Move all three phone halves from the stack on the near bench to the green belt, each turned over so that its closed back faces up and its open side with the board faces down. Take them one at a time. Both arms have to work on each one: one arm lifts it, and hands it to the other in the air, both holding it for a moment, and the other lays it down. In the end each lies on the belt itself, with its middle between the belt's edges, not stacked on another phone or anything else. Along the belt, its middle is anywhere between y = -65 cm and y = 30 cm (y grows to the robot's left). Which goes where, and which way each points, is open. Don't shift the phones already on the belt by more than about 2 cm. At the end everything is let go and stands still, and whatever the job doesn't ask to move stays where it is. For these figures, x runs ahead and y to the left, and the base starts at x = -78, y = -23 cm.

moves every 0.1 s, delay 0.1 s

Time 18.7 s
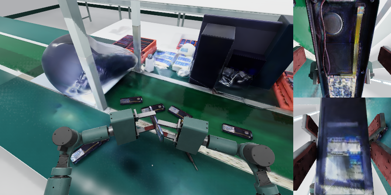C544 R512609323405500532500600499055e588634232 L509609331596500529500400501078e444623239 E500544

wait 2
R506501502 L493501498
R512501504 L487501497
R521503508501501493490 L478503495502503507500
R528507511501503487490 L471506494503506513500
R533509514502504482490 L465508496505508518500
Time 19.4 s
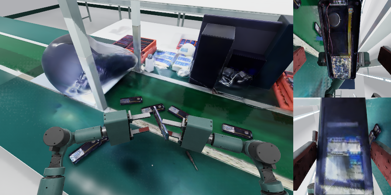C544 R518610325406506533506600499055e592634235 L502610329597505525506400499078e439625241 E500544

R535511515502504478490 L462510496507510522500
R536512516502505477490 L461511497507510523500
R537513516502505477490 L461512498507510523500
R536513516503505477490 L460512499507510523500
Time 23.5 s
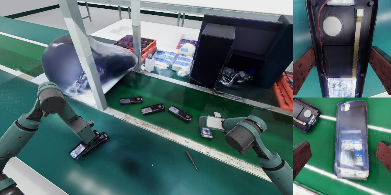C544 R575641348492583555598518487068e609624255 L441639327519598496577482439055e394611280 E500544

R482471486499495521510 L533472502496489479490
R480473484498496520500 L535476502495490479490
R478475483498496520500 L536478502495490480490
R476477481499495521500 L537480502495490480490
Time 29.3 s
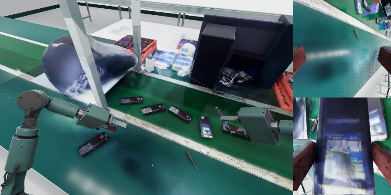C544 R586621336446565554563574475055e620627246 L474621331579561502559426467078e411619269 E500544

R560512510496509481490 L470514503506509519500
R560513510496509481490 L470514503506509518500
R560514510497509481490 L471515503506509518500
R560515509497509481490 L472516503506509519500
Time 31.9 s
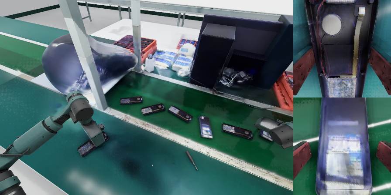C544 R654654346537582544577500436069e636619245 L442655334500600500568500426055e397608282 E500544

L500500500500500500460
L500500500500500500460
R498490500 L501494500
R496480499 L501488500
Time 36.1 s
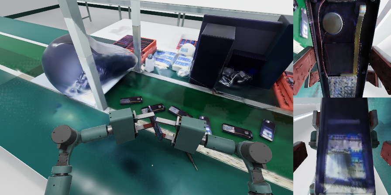C544 R510609323405500531500600499071e576632232 L508609333596501529500400501055e447621240 E500544

R500500500500500500460
R500500500500500500460
R500500500500500500460
R500500500500500500460
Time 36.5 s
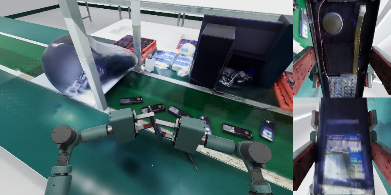C544 R510609323405500531500600499055e576632232 L508609333596501529500400501055e447621240 E500544

hold
hold
L500500500501500500524
L500500500500500500524
L500500500500500500518
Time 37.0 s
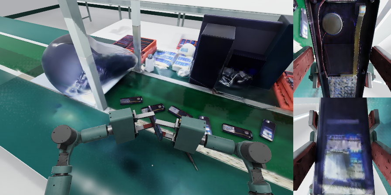C544 R510609323405500531500600499055e576632232 L508609333596501529500400501068e447621240 E500544

hold
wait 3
R508500501 L495500498
R516501503 L490500497
R527503503497504496490 L483499495
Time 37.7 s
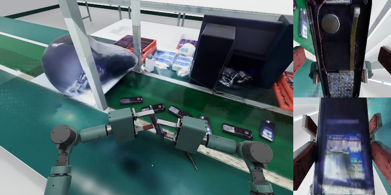C544 R512609324405500531500600499055e578633232 L507608332596500529500400500078e446622239 E500544

R535504503494508491490 L478500493
R542506502492511487490 L474501491
R546507501491513484490 L472501490
R548509501491515483490 L473501491
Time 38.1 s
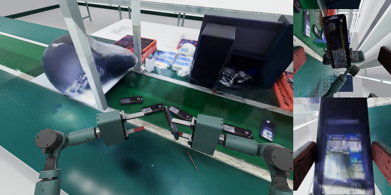C544 R528611325411517542513598487055e584634231 L497608329596500529500400500078e442624238 E500544

R547509501491514484490 L476500493
R547509500491514484490 L481500494
R546508499490514484490 L487500496
R548509499490514484490 L493500498
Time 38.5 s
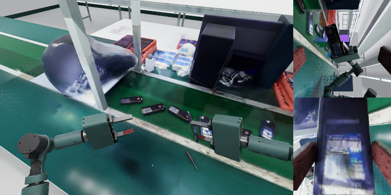C544 R548615324429544555531589467055e592634233 L488608327596500529500400500078e438627237 E500544

R548509500491514484490
R547509499491514483490
R547509499491514483490
R548510499490514484490
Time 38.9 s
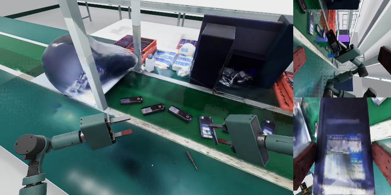C544 R569620323455567559541574447055e600632241 L487608326596500529500400500078e437627237 E500544

R548511499490514484490
R547511498490515484490
R547512498490515484490
R547513498490514484490
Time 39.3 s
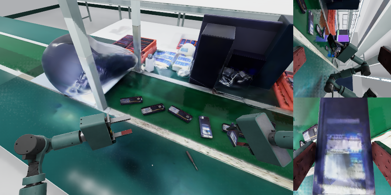C544 R589624322485583553543554427055e606628249 L487608326596500529500400500078e437627237 E500544

R547514498490514484490
R547515497490514484490
R546516497490514484490
R545518497490514484490
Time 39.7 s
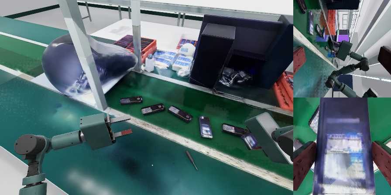C544 R608631321516590539536532412055e613625253 L487608326596500529500400500078e437627237 E500544

R544519497490514484490
R543522496490515483490
R541525496490515483490
R532527497491512486490
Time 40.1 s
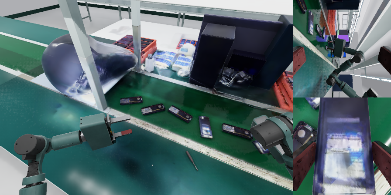C544 R627640319544588519520510403055e617623254 L487608326596500529500400500078e437627237 E500544

R525528498493510489490
R514525499496505494490
R506520499e495506492
R502514500e494506493
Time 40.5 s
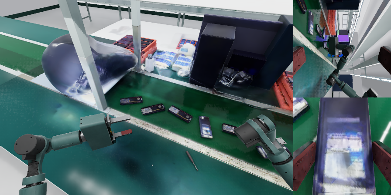C544 R636650318557582506510500400055e618623253 L487608326596500529500400500078e437627237 E500544

R501510500
R500504500
hold
hold
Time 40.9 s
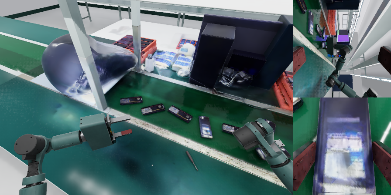C544 R636653318557582506510500400055e617624251 L487608326596500529500400500078e437627237 E500544

hold
R500500500500500500514
R500500500500500500514
R500500500500500500510
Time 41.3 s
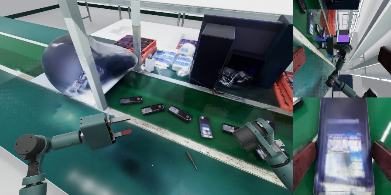C544 R636653318557582506510500400063e617624251 L487608326596500529500400500078e437627237 E500544

hold
hold
hold
R499492500
R499484500
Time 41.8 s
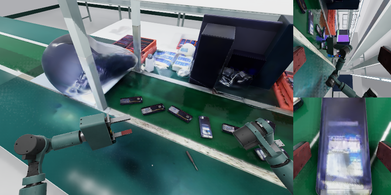C544 R636653318557582505510500400069e617624252 L487608326596500529500400500078e437627237 E500544

R494474500
R489466499
R483465499
R480467499
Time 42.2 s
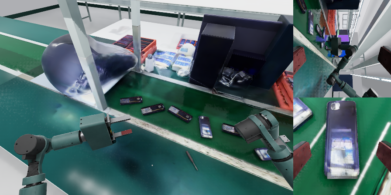C544 R633642318557582505509500400069e615622257 L487608326596500529500400500078e437627237 E500544

R483475499
R487482499e484497510
R493491500e488500504
R497498500
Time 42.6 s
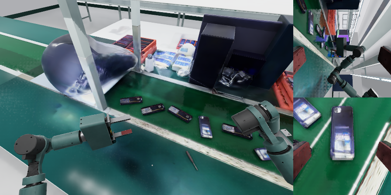C544 R626632317557582505510500400069e610619262 L487608326596500529500400500078e437627237 E500544

hold
hold
hold
hold
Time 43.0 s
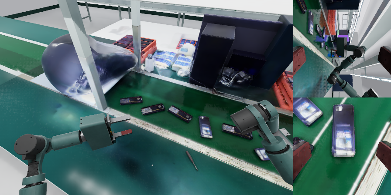C544 R626632318557582506510500401069e609619262 L487608326596500529500400500078e437627237 E500544

hold
hold
hold
hold
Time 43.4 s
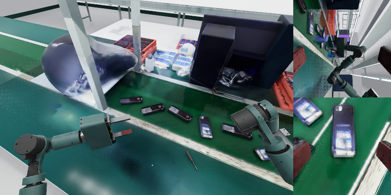C544 R626632318557582506510500401069e609619262 L487608326596500529500400500078e437627237 E500544

hold
hold
hold
hold
